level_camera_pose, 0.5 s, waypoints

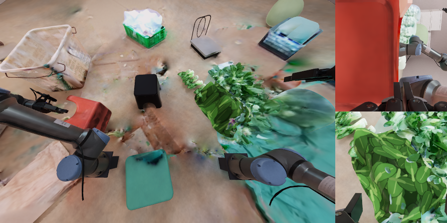R 556 322 294, 2 86 50, 100 -1 -2, 87. L -729 602 273, 98 16 -13, 15 -99 -4, 5. Camera 938, -1 91 41, 100 1 0
R639581324502586550600499498087 L318650318598516487515401496005

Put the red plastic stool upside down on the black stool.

R639581324502586550600499498088 L335619325578555471539420454000
